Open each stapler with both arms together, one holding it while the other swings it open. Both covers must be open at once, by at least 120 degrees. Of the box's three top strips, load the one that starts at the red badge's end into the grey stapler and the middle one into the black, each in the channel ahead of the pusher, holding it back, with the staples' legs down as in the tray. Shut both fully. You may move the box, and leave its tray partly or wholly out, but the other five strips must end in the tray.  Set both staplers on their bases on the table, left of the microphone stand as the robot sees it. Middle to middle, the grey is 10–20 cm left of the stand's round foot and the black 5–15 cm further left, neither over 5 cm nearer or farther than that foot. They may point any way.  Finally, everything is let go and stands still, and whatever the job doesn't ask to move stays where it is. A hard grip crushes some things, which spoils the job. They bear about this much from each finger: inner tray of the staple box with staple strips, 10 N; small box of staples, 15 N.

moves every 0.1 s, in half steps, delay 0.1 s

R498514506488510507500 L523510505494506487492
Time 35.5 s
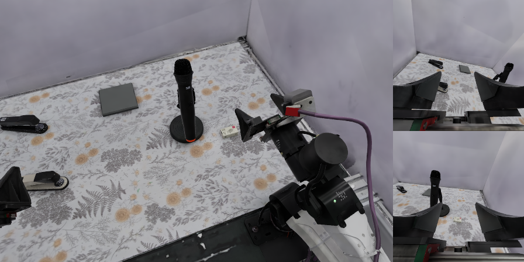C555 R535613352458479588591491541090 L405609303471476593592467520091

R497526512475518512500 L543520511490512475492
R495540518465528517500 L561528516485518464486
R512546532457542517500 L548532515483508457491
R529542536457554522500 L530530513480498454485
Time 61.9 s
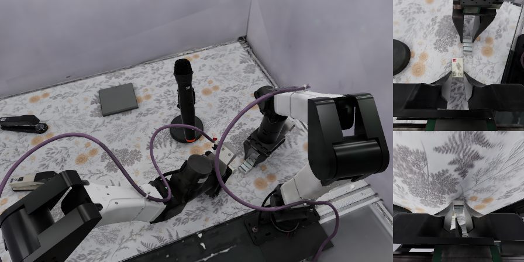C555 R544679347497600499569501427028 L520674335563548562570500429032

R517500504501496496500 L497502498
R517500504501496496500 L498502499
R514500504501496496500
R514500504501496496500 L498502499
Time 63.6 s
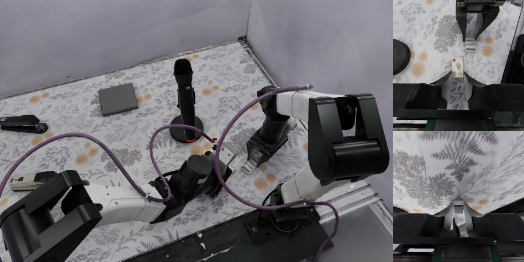C555 R546679347499600498570499429028 L520674335563547562570500429032

R499500502501500498515 L498502499499500502519
R496500502502500501511 L502498501501500498515
R489496502503502507500 L510484507504500493500
R486496503502502508500 L510484507504500493500
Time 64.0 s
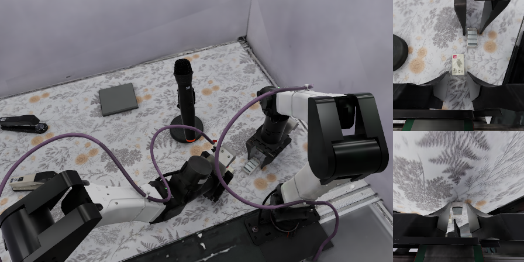C555 R548680347503600498570496429042 L518677334561551561570501429050

R486496503502500508500 L510484507504500493500
R486496503502500508500 L510484507504500493500
R487480501503500507500 L491470489504500493500
R489466502501500506500 L472456470503498495500
R493450500 L453442452503498495500
R494456501 L467442464503498495500
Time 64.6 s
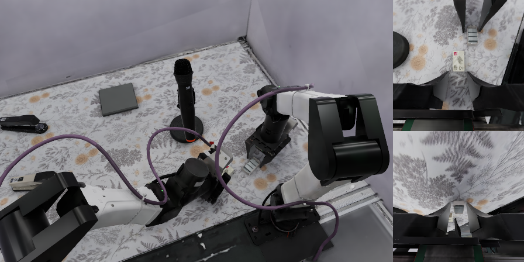C555 R547677349500600500570500429042 L514675331560551561571501429050

R494462487502494501500 L474430466501490496500
R493468474501486498500 L476432467494482501500
R491464470505480496500 L461432457488474507500
R493472474503482495500 L465448465491478506500
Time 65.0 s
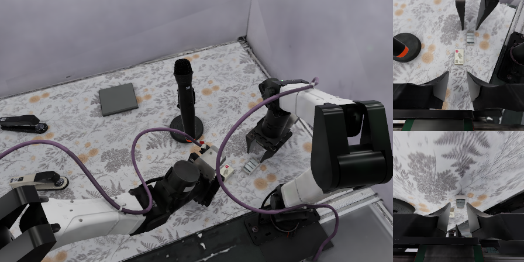C555 R546672348500600504572503431042 L511664326558549565574500433050

R494476472504476493500 L460444469491474506500
R498478470504472491500 L458444470490470508500
R498476467508466488500 L454432465486466510500
R496472462512460486500 L448414466488462507507
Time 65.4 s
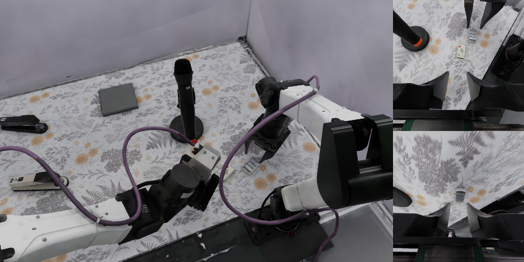C555 R544668346500600509579505439042 L505657321549554569581501442050

R500470457513456484500 L437412468488458507507
R503480459510464485500 L436440474487462508505
R505482456509462482500 L419464480484458506500
R506484451510458481500 L409478485482454502500
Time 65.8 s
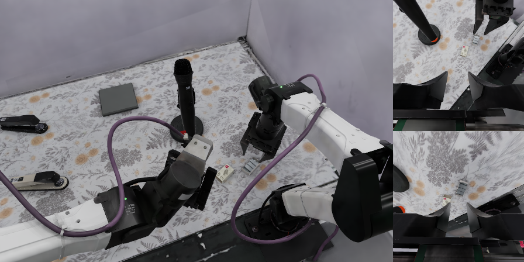C555 R541662343500598520589509455042 L500644318537556574590498456056

R501484448513452477500 L395488496481448500500
R500482450515450477500 L390488504482446495500
R507494464509466479500 L412490509487456494500
R504498469510468481500 L412496509487456494500
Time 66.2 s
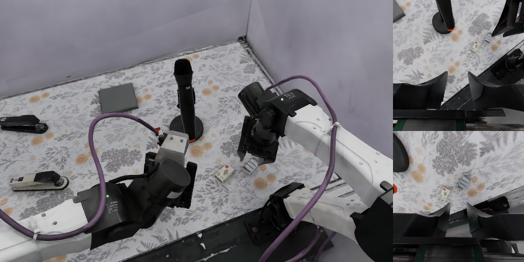C555 R538658337499596529597508477042 L488643317524561575596494474056

R499500473514468483500 L410504505486456496500
R499500476512472486500 L423508504488464497500
R493500478515470491500 L410510505487458498500
R489504481518472495500 L405514502485456497500
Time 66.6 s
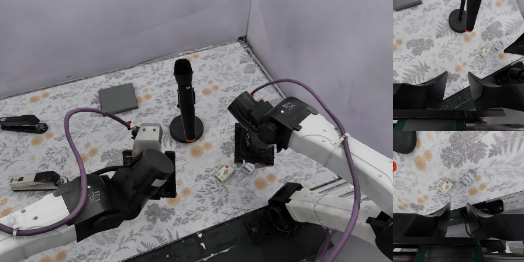C555 R535656333496593535600507495042 L479642319513564576599488492056

R491508485515476495500 L419516499486464500500
R479508488520472499514 L409516500484460499500
R469508496522472503514 L406516498484458499500
R471510500521476502511 L418516497486466500500
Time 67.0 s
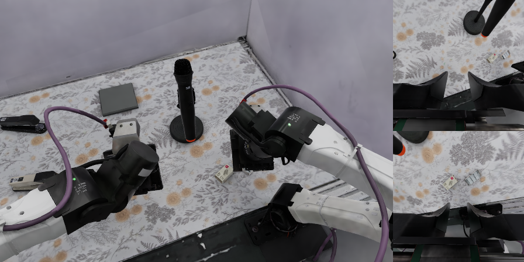C555 R531655329487590542599508514055 L467643322501568573598485513056

R464510500521476504500 L412516495484464499500
R457508503527474506500 L410518491481462497500
R465506506523478505500 L426518489482468498500
R457504503526476508500 L419524480476466496500
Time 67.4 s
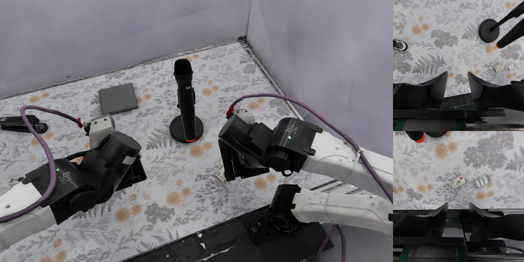C555 R526656327478586545595509530056 L456644324490571570594483530056

R456502509527476510500 L422528470470468495500
R462506506524478507500 L432526469472474496500
R453504505526472508500 L422522477476466493500
R449502505529468510500 L423516483478462490500
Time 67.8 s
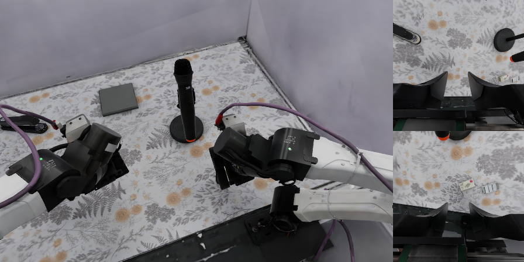C555 R520656326467581548590511543056 L445646324481577561587484547056

R438502500533460512500 L411512489479456488500
R435502500536458514500 L402510496479452488500
R448498506530470513500 L436506491484466492500
R448494506530470513500 L441504495484468492500
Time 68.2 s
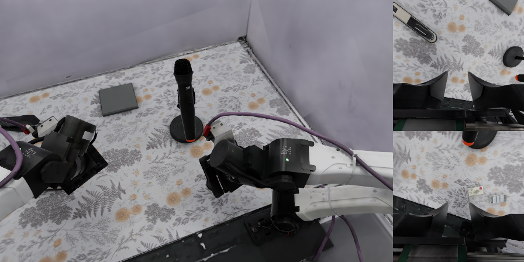C555 R512658323452573549578509563056 L429648325471582549571484569056

R443494506532468514500 L437508497482466491500
R452496504527472510500 L446506498482472491500
R447496501528468512500 L436508496481466490500
R441492499531464515500 L436508491479464488500
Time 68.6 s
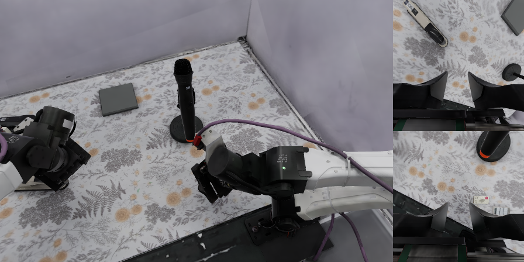C555 R506658323442566548568506573056 L420649327467585541559485580056

R451496499526470512500 L452508490481472490500
R465496499519480508500 L440510489478466490500
R476492501512488508500 L439512486476464489500
R484496499508492506500 L453506488481472490500
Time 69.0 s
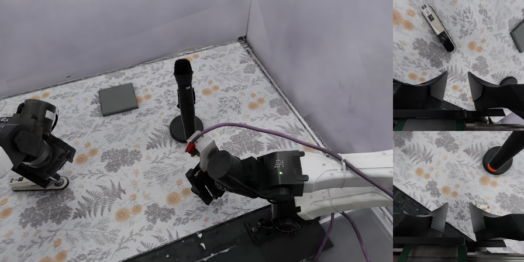C555 R501657323435559547559502581056 L410650328464589529544488589056

R488500500506494502500 L441508488481466490500
R491504499504496501500 L441508488479466488500
R493504500 L453504491483472489500
R496504499 L445508493481468490500
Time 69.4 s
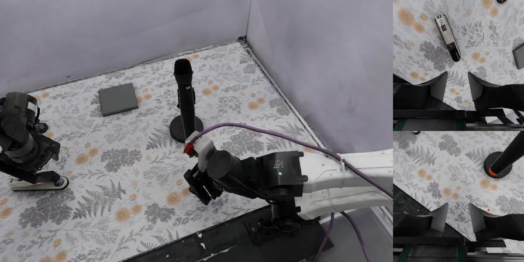C555 R500657323433558546557501582056 L399651330463591518527492596056

L454508486482470488500
L453504491482470488500
L454506489483472489500
R502500504 L467504485485476490500
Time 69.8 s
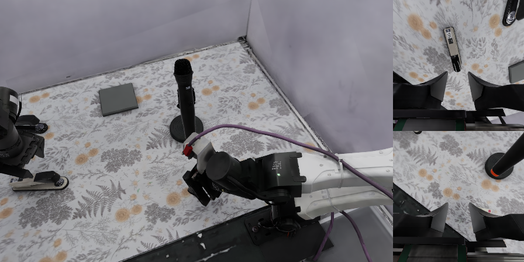C555 R499657322432558546557501582056 L390652332464593509512495599056

R503500502 L478504486487480491500
R503502502 L486504486487484491500
L487502487487486491500
L488502485487488491500
